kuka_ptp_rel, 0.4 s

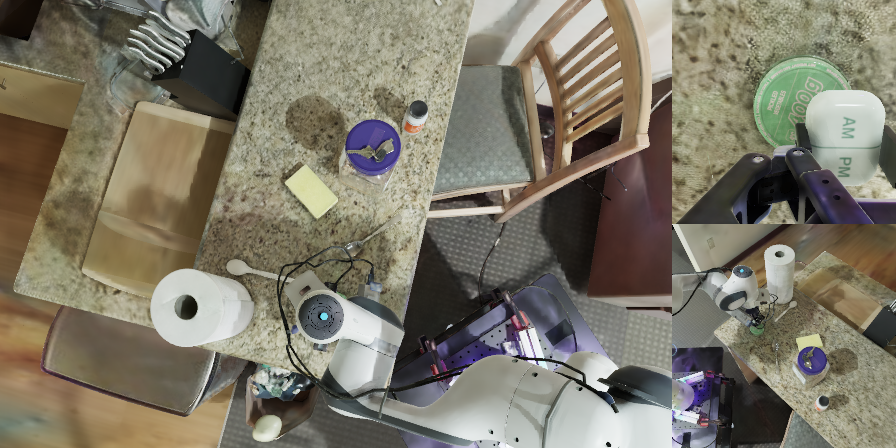R joints 29 -3 8 -130 2 127 -15, 406 303 47, -1 0 -100, -75 66 1, 45. Camera 407 273 1166, 14 -8 -99, -53 -85 0

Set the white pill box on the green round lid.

PTP_REL {A1 -0.64, A2 0.49, A3 -0.67, A4 -0.33, A5 -0.11, A6 0.77, A7 -1.08}
GRIP(4.8)
